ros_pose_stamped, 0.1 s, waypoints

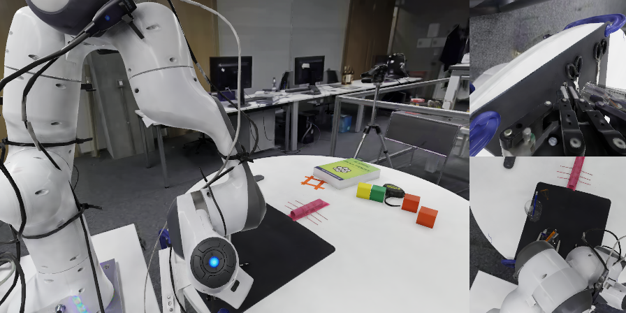R 298 -77 45, 18 66 -73, 17 71 68, 5. Camera 132 -586 579, 42 83 -37, 89 -46 -3
pose: {position: {x: 0.2980, y: -0.0771, z: 0.0449}, orientation: {x: 0.114, y: 0.924, z: 0.361, w: 0.051}}
gripper: {position: 0.0050}

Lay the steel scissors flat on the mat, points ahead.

pose: {position: {x: 0.2881, y: -0.0776, z: 0.0407}, orientation: {x: 0.119, y: 0.927, z: 0.353, w: 0.045}}
gripper: {position: 0.0000}
